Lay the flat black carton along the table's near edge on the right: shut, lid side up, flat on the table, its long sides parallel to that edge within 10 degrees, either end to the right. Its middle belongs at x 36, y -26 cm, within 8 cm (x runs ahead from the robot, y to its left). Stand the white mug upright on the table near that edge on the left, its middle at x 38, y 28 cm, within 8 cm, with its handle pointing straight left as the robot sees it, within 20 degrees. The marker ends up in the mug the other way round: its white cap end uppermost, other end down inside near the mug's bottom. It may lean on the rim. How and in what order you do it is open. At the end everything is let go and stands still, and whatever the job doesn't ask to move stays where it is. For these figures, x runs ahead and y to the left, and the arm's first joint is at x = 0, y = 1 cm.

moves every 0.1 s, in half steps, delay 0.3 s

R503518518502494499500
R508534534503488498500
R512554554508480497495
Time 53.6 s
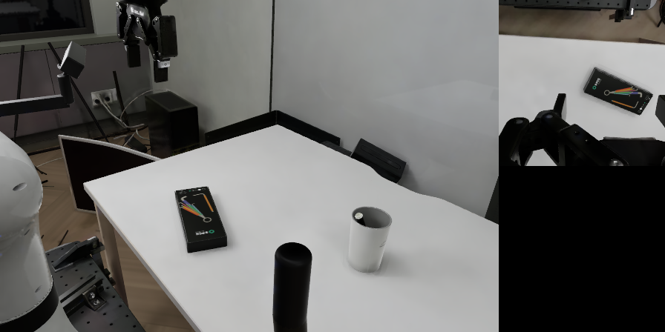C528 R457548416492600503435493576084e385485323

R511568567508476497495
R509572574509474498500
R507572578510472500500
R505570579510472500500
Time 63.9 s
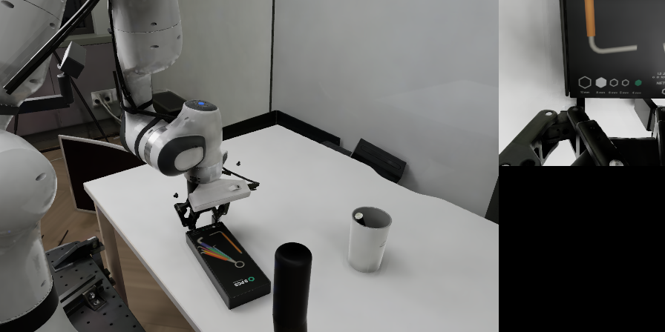C528 R471658459496599510411501454050e448497403

R497486492499496498500
R495472486497494500500
R501468469497494500500
R508462448497494500500
R520464424496492501500
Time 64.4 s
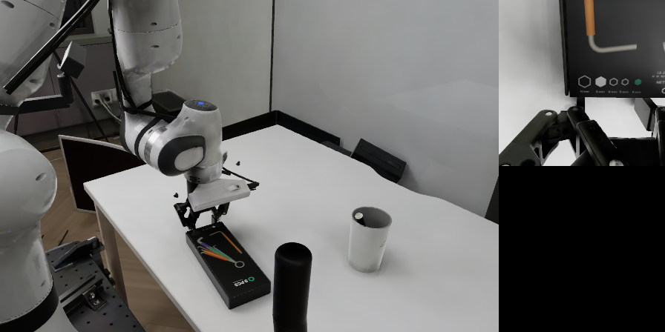C528 R471658459496599509412501453050e448497403

R528466402494490499500
R534470390494488499500
R536474384494488499500
R529476400496488498500
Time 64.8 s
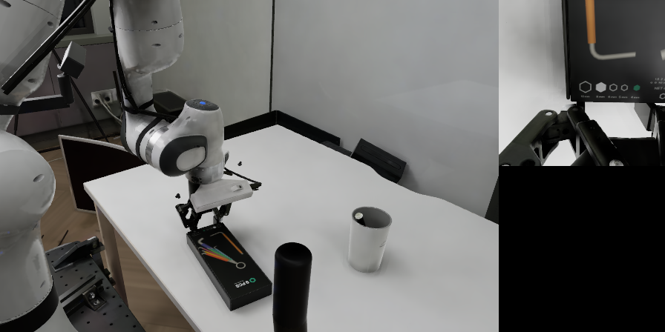C528 R474656454496600509412501452050e449495400

R530476401495488496500
R530476401495488496500
R526476412495490496500
R532476404495490496500
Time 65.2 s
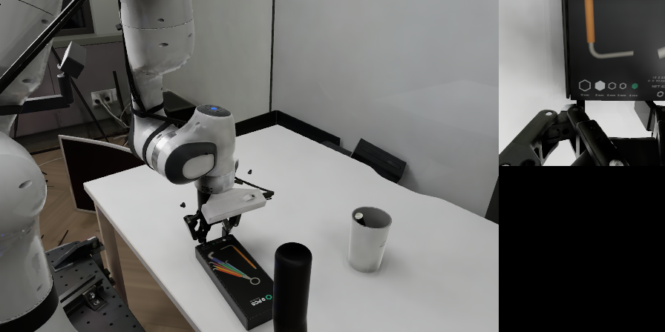C528 R480656443496600506413500450050e452493395

R537476398494490495500
R534476406495490494500
R537478401495490494500
R537478398496488495500
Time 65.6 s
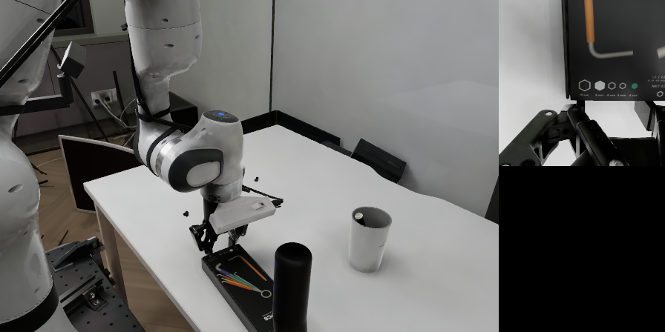C528 R484656433497600504415499448050e455492392

R533478409495490496500
R538476402495490496500
R541476400495490496500
R534476413498490497500
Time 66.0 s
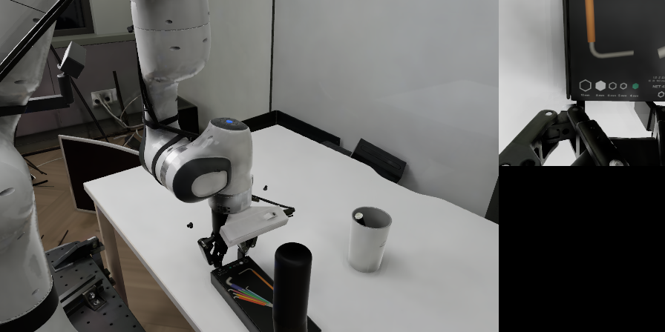C528 R490657422499600503416500446050e457492388

R538476408498490497500
R540476404498490497500
R534476413498490497500
R534476413498490497500
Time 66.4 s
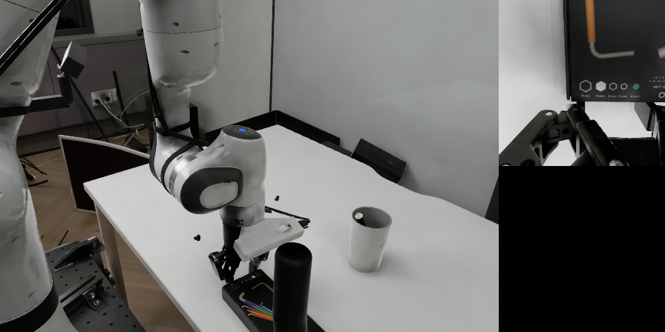C528 R497657412499600501417500444050e460491384

R532476420499492498500
R528476425499492498500
R523476434499492498500
R518476445499492498500
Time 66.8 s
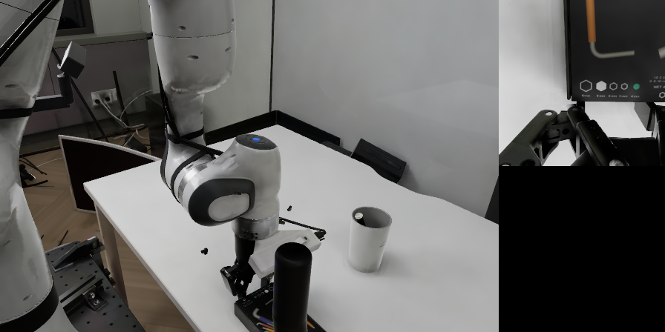C528 R503657401500600500419500442050e464491378

R516476455499492498500
R513476462499492498500
R512476466499494498500
R512476466499494498500
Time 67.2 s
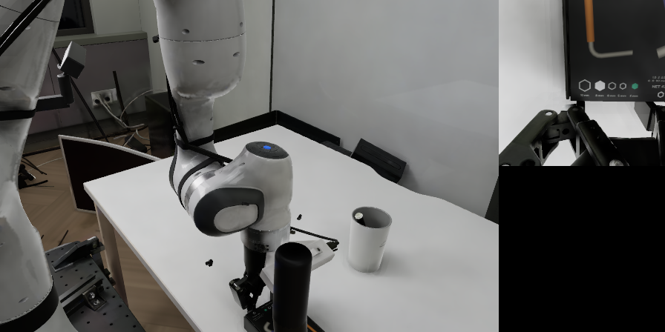C528 R507657394500600500419500441050e466491374

R514476466499494498500
R514476466499494498500
R514476469499494498500
R510478474499494498500
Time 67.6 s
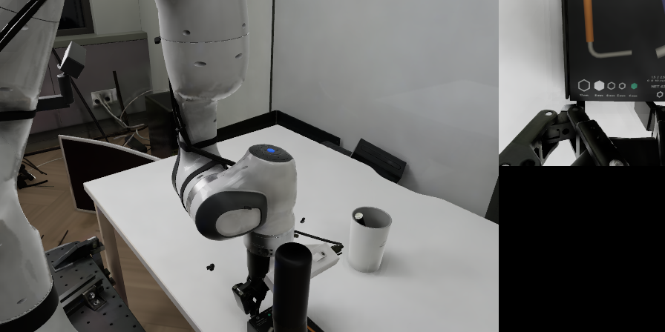C528 R508657391500600500420500440050e466491372

R509478478497494500500
R507478482497494500500
R505478484497494500500
R505478484497494500500
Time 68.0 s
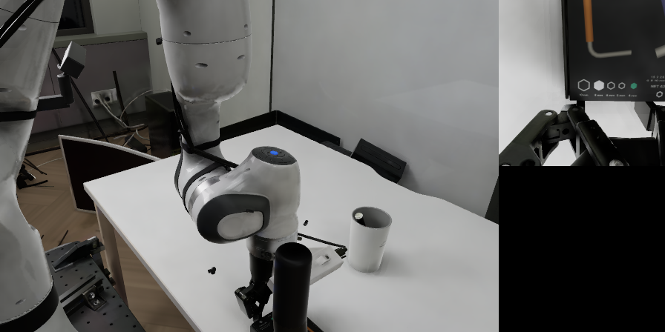C528 R509657389501600500420501440050e467491371

R505478484497494500500
R505478484
R500482487
R497488492
R493496498
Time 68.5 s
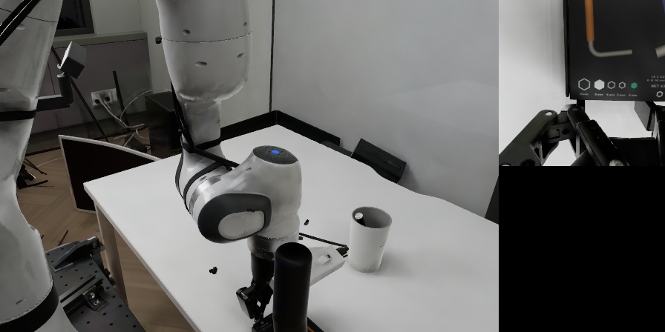C528 R511656388501600500421500439050e466490370

R490502500
R490504500
R491504502
R495502504
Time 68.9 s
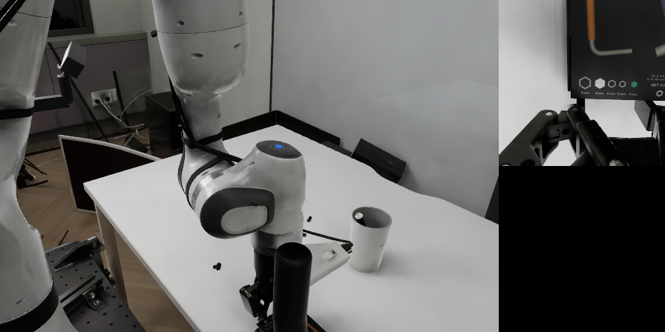C528 R511654387501600499421500438050e464489370

R498502504
hold
hold
hold
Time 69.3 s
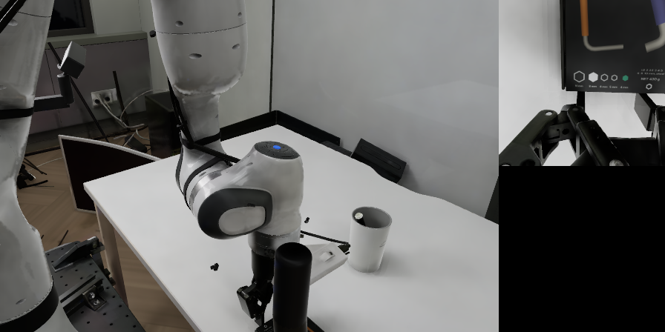C528 R510654386500600499422499438050e464489370

hold
hold
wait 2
R495478509
R489454516
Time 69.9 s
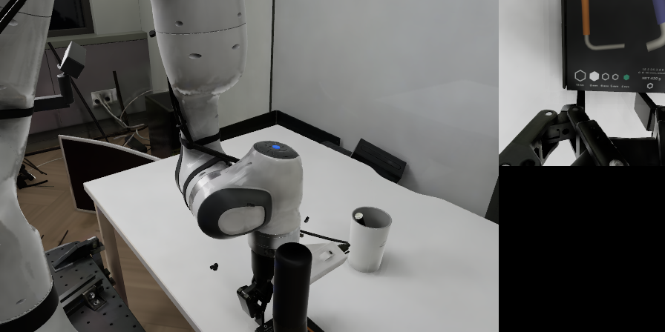C528 R510654386501600499422500438050e464489370

R494422528501508502500
R497396535501514502500
R515400539501530502500
R530414535502542503500
R541436534501550504507
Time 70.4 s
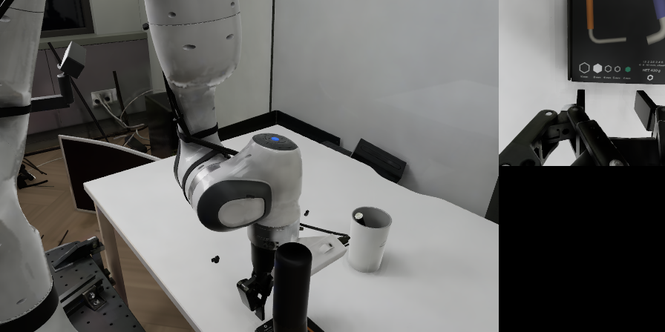C528 R511648389501600499421500439050e459485369

R554454534502554506507
R564464537502556506509
R569468537502556506500
R569468537503556508505
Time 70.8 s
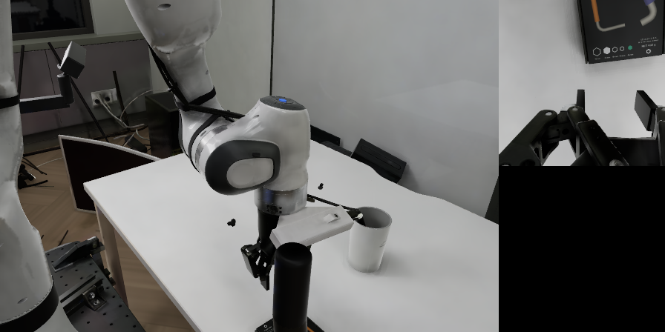C528 R514637393502600499411501454053e450480367

R571470539503558508500
R571472539503558508505
R572474541503558508500
R572478541503556508505
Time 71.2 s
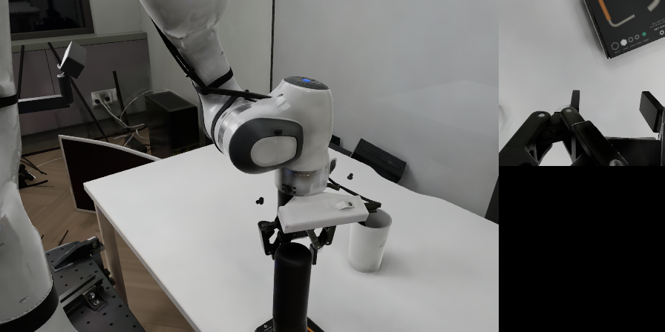C528 R523630397501600499402501480060e449480367

R575482541503556508500
R576484543502556509505
R577486541502556509500
R579486543503556510505
